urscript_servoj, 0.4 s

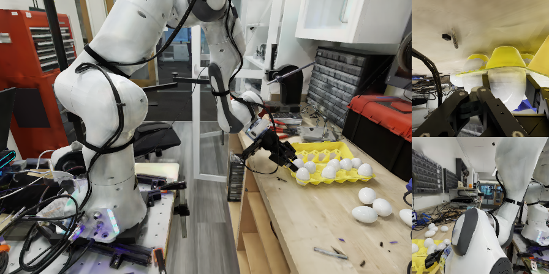R joints 49 39 -12 -116 -82 126 150, 578 201 47, 66 -58 -47, 66 75 0, 44. Camera 207 -469 497, 4 89 -44, 100 -4 2
servoj([0.8466, 0.6766, -0.2163, -2.0290, -1.4361, 2.1977, 2.6263])
rq_move(126)

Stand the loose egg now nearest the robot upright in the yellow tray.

servoj([0.8484, 0.6752, -0.2170, -2.0313, -1.4378, 2.1979, 2.6260])
rq_move(86)
